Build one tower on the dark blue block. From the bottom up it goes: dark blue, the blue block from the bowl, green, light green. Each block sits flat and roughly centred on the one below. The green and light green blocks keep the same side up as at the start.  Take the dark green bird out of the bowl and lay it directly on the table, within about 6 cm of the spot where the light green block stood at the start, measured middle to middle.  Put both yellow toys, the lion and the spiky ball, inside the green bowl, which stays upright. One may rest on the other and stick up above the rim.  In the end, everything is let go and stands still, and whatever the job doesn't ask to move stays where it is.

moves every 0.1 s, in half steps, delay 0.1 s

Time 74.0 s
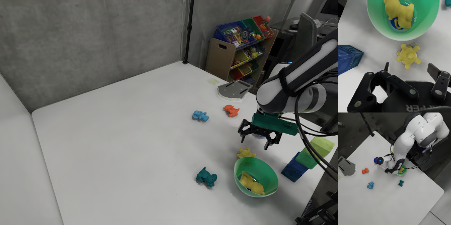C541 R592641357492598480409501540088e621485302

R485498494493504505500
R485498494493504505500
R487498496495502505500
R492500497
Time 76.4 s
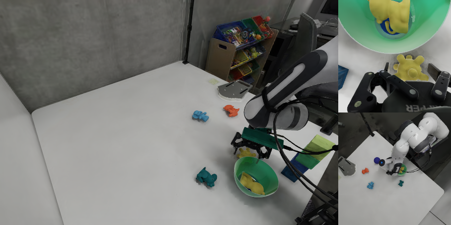C541 R587658352488597477413501549088e617497310

R503504508
R503502508
R503502508
R503502504
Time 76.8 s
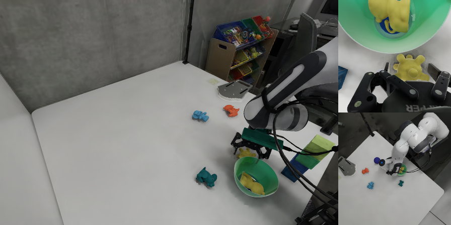C541 R588658353488597478413500549088e617497310

hold
hold
hold
hold
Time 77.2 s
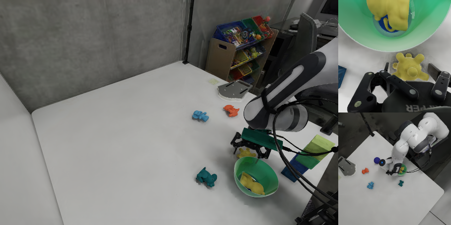C541 R588659353488597479413500549088e617497310

hold
hold
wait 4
R500496500500500500460
R500494500500500500460
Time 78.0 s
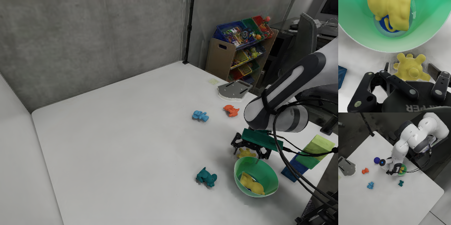C541 R588659353488597479413500549087e617497310

R500494500500500500460
R500494500500500500460
R500496500500500500460
R500496498500500500460
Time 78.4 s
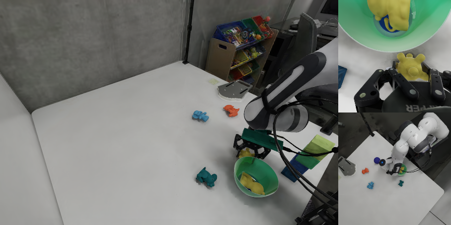C541 R588659353488597479413500549061e617497310

R500498498500500500460
R500498498500500500460
R501486496
R505474491
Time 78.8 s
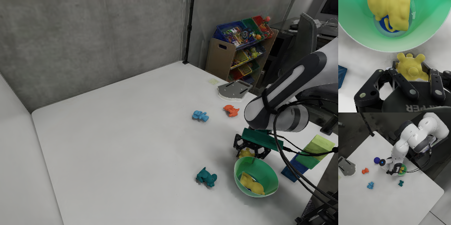C541 R588659353488597479413500549061e617497310

R505442493
R503414493
R503386495
R505366493
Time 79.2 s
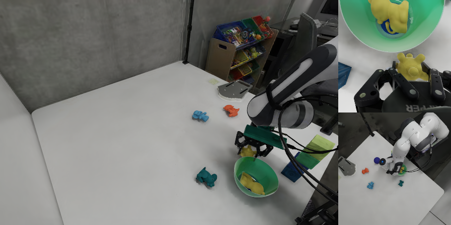C541 R588652353487597480413498549061e619492307

R506364483
R506368471501502492490
R499396439508502487490
R493424410514502484490
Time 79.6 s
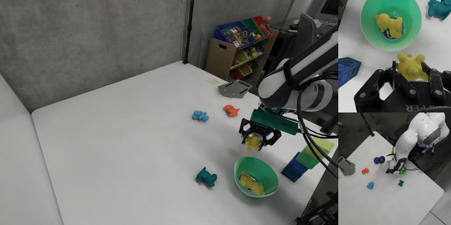C541 R587633353486597481413497549061e623479296

R489456376521502479490
R486480359529502478490
R490502374527502480490
R493518396524502484490
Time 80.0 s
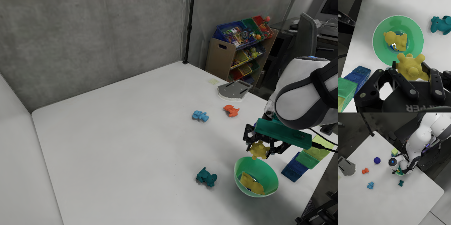C541 R583627336495599491413500548061e622471283

R500522445517504492490
R506524485511504494490
R506516511506504497490
R503512522504504497490
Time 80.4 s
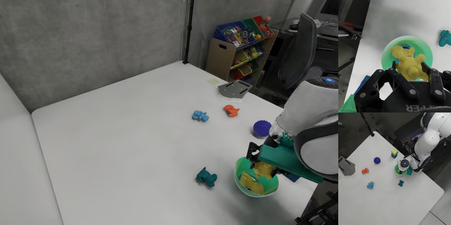C541 R583630323499600498412500548061e619469276

R499510522
R497508521
R497508519
R497508519
R494508517
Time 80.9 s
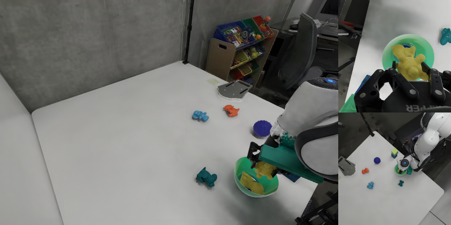C541 R584631324499600499413500549061e619470277

R494506513
R495506509
R497504505
hold
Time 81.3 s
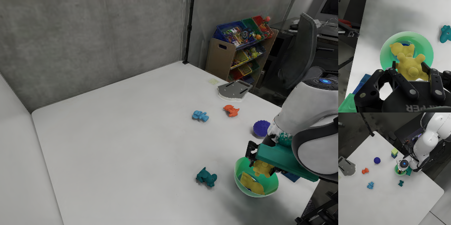C541 R583632326500600500413500550061e618470278

hold
hold
R500496498
R500496498
R500496498
hold
R500496498
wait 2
R498508500
R496518503
R494544503
R494568503
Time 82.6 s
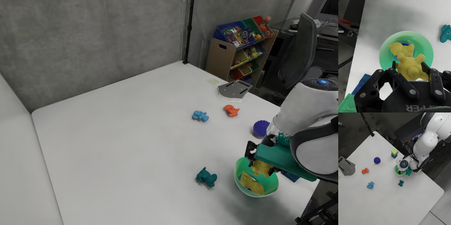C541 R583632326500600500413500550061e617472279

R494586503
R494592503
R495578505
R495560505
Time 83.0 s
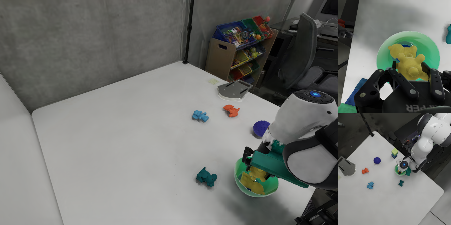C541 R583641326500600500414500550061e612477284

R494538503
R494522501
R496514499
R495510497
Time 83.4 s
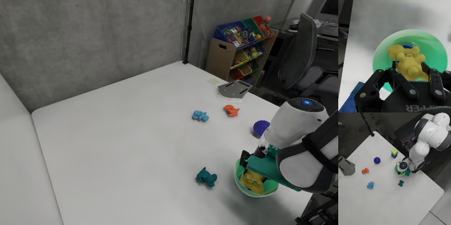C541 R583646326501600500414501551061e610481287

R497510496498498502520
R499510494498498502520
R499510496498498502520
R501510496500498502513
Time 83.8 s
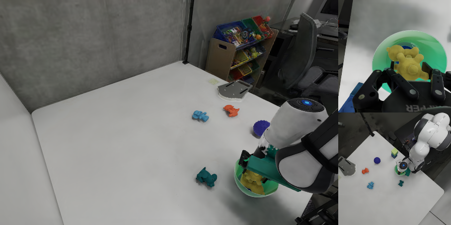C541 R583646326500600500414500551072e610481288

R502510498
R501510496
R501508496
R501508496
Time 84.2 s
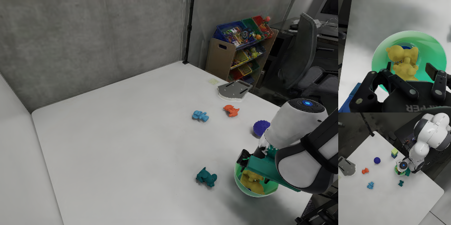C541 R583646326500600501414500551081e610481288

R501506496
R502504498
hold
hold
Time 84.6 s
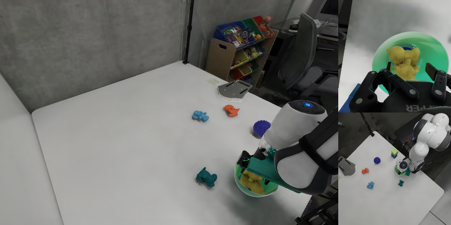C541 R583647326500600500413500550081e609482288

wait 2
R502488498
R503478495
R503448495
R503418495
R507380493
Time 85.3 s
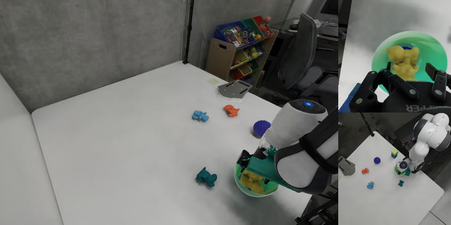C541 R583646327499600501413499550081e610480287

R506352485
R505338481496500499506
R505334477496502499506
R508362473496502499506
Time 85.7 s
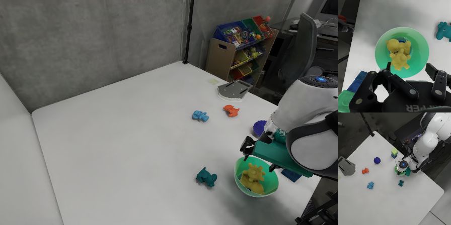C541 R581628329499600502412499548084e618470277

R512394472
R516436471496504499500
R516468473495504497500
R517486477497504496500
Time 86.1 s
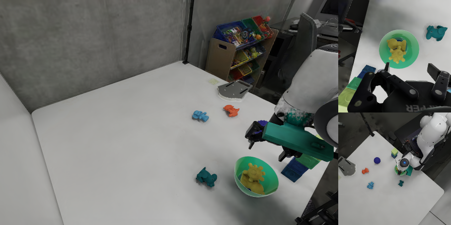C541 R581613328498600501412498548087e630462268

R514492482497504494500
R512492484497504494500
R510492486499504496500
R507490491
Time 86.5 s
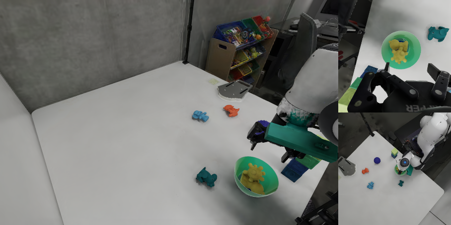C541 R582613327499600500413499548087e632462268

R505492491
R503494495
R502496498
hold
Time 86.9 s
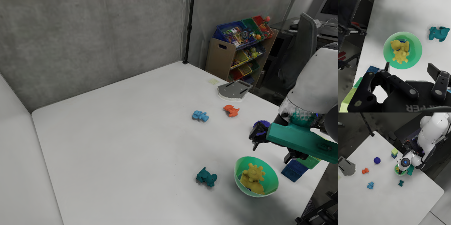C541 R583612326500600500413500550087e633461267

hold
hold
hold
hold
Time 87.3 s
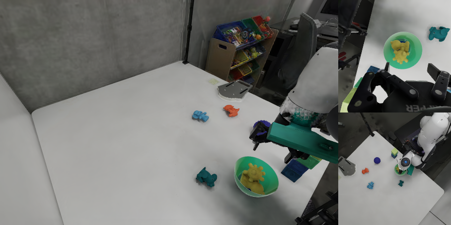C541 R583612326500600500413500550087e634461266

hold
hold
hold
hold
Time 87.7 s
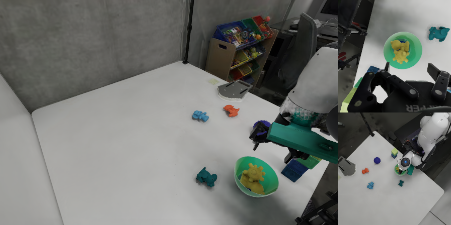C541 R583612326500600500413500550087e634461266

hold
hold
hold
hold
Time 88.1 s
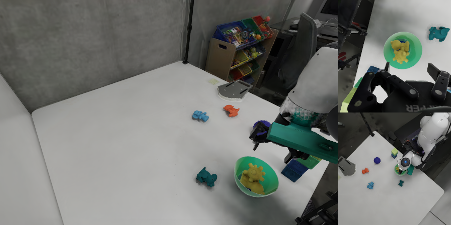C541 R583612326500600500413500550087e634461266

hold
hold
hold
hold
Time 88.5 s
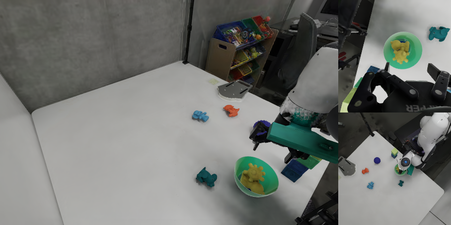C541 R583612326500600500413500550087e634461266

done
